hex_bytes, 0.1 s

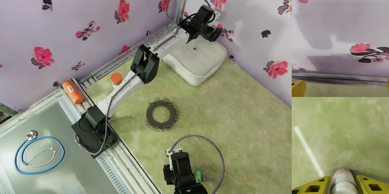R 106 802 54, -8 91 40, 98 1 19, 27. L 321 720 712, 62 52 59, 69 0 -73, 89. Camera 837, 0 91 41, 100 0 0

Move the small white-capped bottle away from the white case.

800800800800800800D197FE8018068008008000D6
